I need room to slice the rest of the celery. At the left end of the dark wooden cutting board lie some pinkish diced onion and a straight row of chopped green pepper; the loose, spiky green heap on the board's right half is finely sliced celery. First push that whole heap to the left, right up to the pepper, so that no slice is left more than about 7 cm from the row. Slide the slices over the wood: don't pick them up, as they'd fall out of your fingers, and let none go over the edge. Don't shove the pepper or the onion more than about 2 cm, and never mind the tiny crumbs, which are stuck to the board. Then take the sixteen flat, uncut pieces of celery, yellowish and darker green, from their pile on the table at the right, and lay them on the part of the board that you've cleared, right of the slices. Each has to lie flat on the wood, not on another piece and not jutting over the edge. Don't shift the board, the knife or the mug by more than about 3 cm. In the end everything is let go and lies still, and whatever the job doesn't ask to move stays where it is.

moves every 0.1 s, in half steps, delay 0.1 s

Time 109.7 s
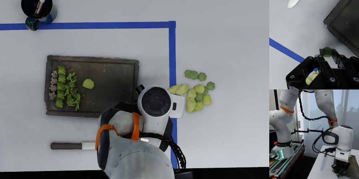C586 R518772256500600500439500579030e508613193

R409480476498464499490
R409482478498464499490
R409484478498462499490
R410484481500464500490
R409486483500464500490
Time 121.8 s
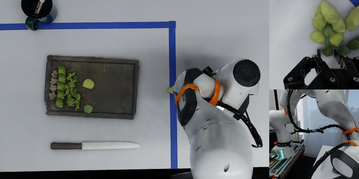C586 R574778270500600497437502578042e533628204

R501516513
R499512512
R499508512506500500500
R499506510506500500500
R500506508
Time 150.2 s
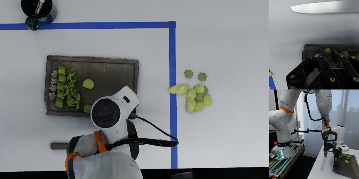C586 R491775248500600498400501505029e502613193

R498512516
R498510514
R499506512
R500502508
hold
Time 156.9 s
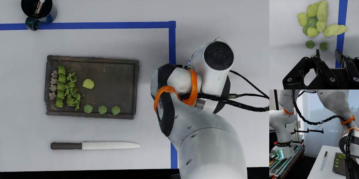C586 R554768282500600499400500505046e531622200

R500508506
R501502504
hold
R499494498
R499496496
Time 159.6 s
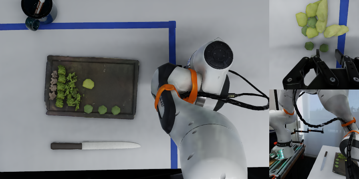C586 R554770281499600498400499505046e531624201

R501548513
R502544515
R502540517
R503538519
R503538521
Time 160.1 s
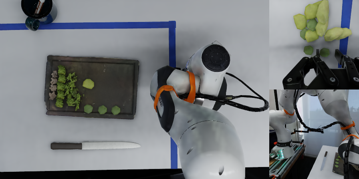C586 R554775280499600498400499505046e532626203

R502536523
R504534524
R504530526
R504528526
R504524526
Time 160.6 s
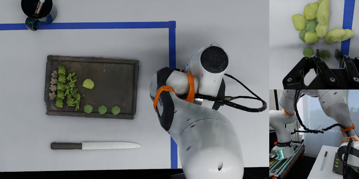C586 R554778279499600498400499505046e532628204

R504522526
R502520523
R502520523
R503518519
R502514515
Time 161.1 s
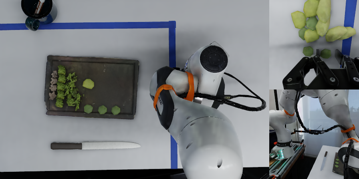C586 R554779281499600499400500505046e532629205

R502508509
R501502504
hold
R499496498
R499498496
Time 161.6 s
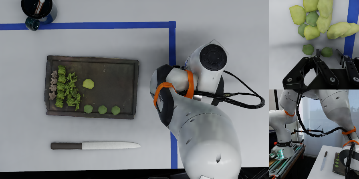C586 R554781283500600500400500505046e532631206

R499498496
R499498496
R499498496
R499498496
R499498496
R499498496
R499498496
R499498496
R499498496
R499498496
R499498496
R499496498
R499496498
R499496498
R499496498500500500460
R499500498500500500460
R499502498500500500460
R499504498500500500467
R499504498500500500470
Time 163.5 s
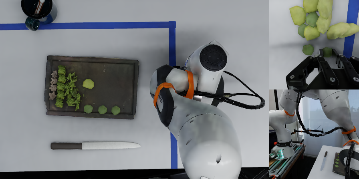C586 R554781283500600500400500505030e532631206

R499504498500500500470
R499504498500500500470
R499508498
R499512498
R499514498
R500500500
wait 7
R500490500
R500480500
R500462500
R500446500
R488438491
R474436481
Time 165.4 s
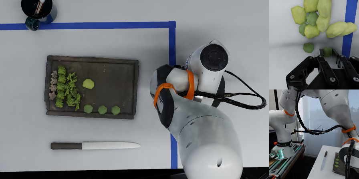C586 R554777283500600501400500505030e532629205

R449450464
R430462451
R434476454
R430482453
R430486453
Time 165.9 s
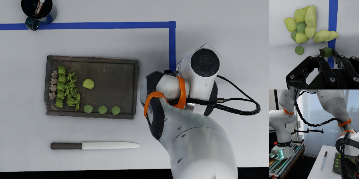C586 R545771277498600499400499504030e528621200

R426488452
R447488465
R445488465
R441490464
R431490457
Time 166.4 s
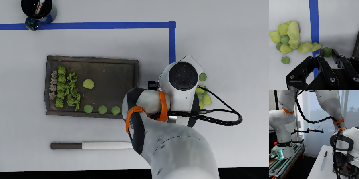C586 R532771269498600499400498504030e523617197

R446490469
R442490468
R440490468
R432492461
R449492472
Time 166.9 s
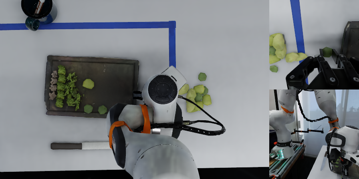C586 R520772261498600498400498504030e518614195

R445494471
R447494472
R449494474
R450496477
R457496483
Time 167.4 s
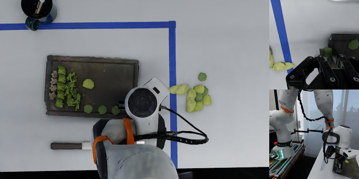C586 R509773253499600498400499504030e512612193

R466498487
R478496496
R484498500
R489500503
R488502505
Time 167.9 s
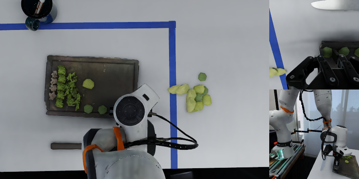C586 R503774249499600498400499504030e509612193

R490506506
R492510508
R495512511
R496514514
R498514516
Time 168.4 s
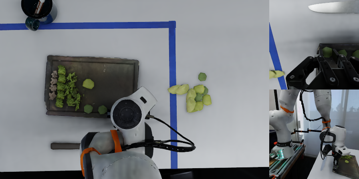C586 R501775247499600498400499504030e508612193

R500514516
R499512518
R499510518
R499508518
R499508520
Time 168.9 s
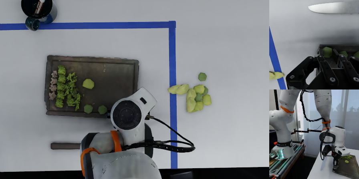C586 R501776247499600498400499504030e508613193

R499508520
R499508518
R500506516
R501504513
R502502507
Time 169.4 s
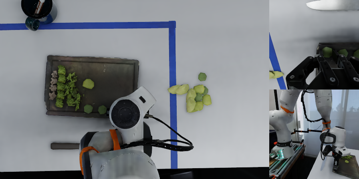C586 R501777249499600500400499505030e507614194

hold
hold
hold
hold
hold
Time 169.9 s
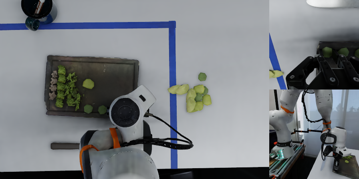C586 R501777250500600500400500505030e507614195

R501498498500500500514
R501498498500500500505
R501498498500500500505
R501496498
R501496498
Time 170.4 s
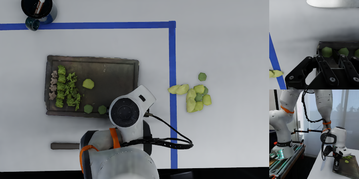C586 R501777250500600500400500505034e507614195

R501496498
R501486498
R501476498
R514460504
R527444509
R552446516498500499510
R573454523498498499510
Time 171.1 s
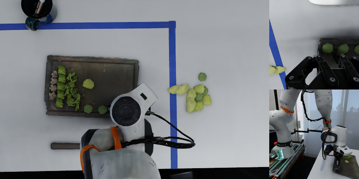C586 R503774252500600501400500506036e508613193

R570468518498498501507
R576480524
R577490530496496501500
R579494537496494501500
R582496542498494501500
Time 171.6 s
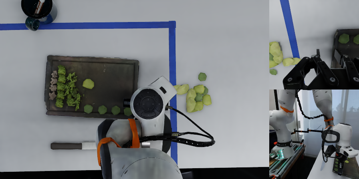C586 R517769256501600501400501508044e514610191

R585502545498494501500
R588508544497494503500
R587512546495496503500
R585512547495496503500
R580512550497496503500
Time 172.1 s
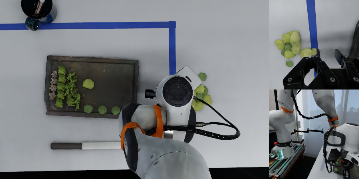C586 R534767263501600501400501507044e521612192

R580514550497494503500
R580514550497494503500
R580514550497494503500
R576514549497496505500
R568514547497496505500
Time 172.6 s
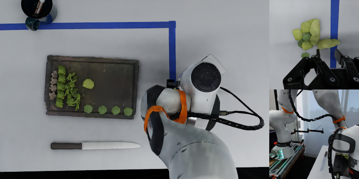C586 R550767271502600501400502507044e528616195

R557514542498496506500
R539516533498496506500
R528516528498496506500
R518514525498496506500
R514512524498496506500
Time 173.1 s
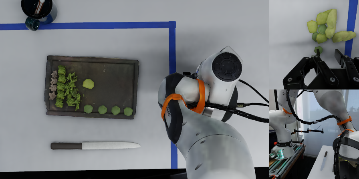C586 R562767276503600500400503507044e532620198

R513512520498496506500
R512512518498496506500
R509512515498496506500
R509512515498496506500
R509510515498496506500
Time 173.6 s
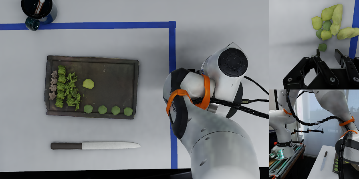C586 R565767278503600500400503507044e534622199

R509510515498496506500
R505510512498496506500
R500510508498496506500
R496512507498496506500
R494512507498496506500
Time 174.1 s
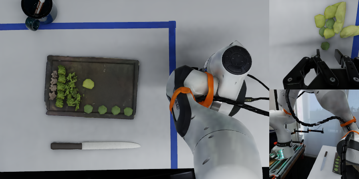C586 R567767279503600500400503507044e535623199

R494510507498496506500
R494510507498496506500
R494508507500496506500
R495506505500498506500
R495504503
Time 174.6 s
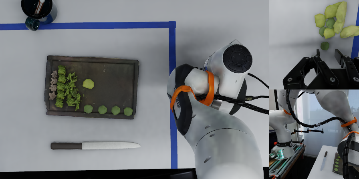C586 R567768280502600499400502505044e535623200

hold
hold
hold
hold
hold
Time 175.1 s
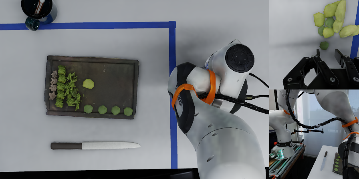C586 R566769280500600500400500505044e536624200

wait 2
R501516498
R501532496
R501532498
R502538501
R504536507
R506536510
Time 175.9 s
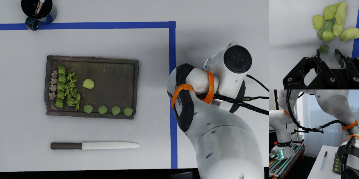C586 R566773279499600498400499505044e537626201

R506530510
R506526510
R506524510
R505524512
R505522512
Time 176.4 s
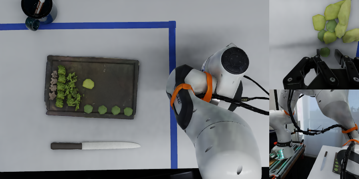C586 R566777279499600498400499505044e537629203

R505522512
R506518510
R504514509
R504508509
R504506509
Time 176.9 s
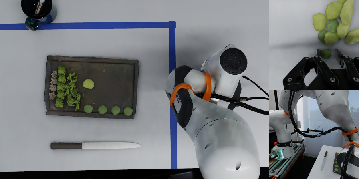C586 R566780279499600498400499505044e538631204

R504504509
R504504509
R502504507
R503504505
hold
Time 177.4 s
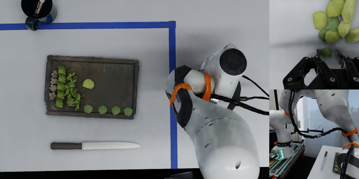C586 R566780280500600499400500505044e538631205

hold
hold
hold
R498500499500500500460
R498504499500500500460
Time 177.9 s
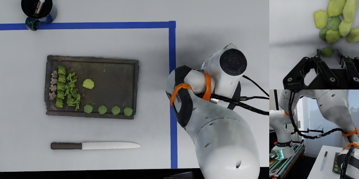C586 R567781280500600500400500505043e538632205

R499506498500500500460
R501506498500500500469
R499508498500500500472
R499508498500500500472
R499508498500500500472
R499510498
R499510498
R499512498
R500500500
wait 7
R500490500
R500480500
R500462500
R500444500
